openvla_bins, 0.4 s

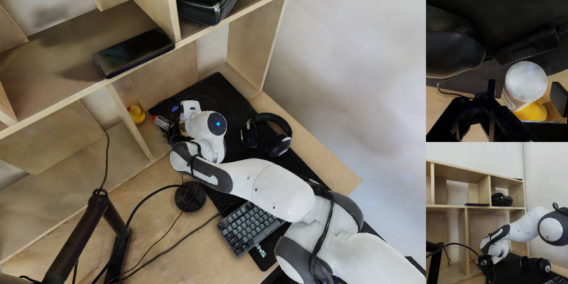R -177 -64 970, -55 -3 84, -55 76 -33, 66. Camera 885, 1 -46 -89

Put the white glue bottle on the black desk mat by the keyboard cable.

128 129 129 129 128 128 67
